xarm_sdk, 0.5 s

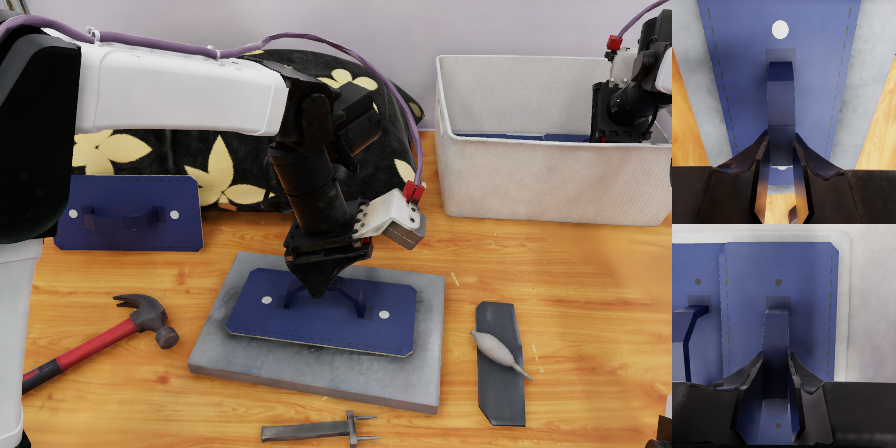R 602 -444 58, 67 -1 -74, -4 -100 -3, 20. L 266 16 72, -14 -30 -94, -98 15 10, 20. Camera -155 -23 549, 75 4 -67, 3 -100 -2
right.set_servo_cartesian([602.5, -444.1, 57.6, -178.0, -41.9, -3.8])
right.set_gripper_position(187)
left.set_servo_cartesian([265.8, 16.3, 71.5, 173.7, -18.5, -96.5])
left.set_gripper_position(188)

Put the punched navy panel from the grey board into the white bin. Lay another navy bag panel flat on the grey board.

right.set_servo_cartesian([602.6, -444.3, 51.5, -178.4, -41.6, -4.0])
right.set_gripper_position(562)
left.set_servo_cartesian([265.8, 16.6, 71.3, 173.7, -18.5, -96.5])
left.set_gripper_position(560)
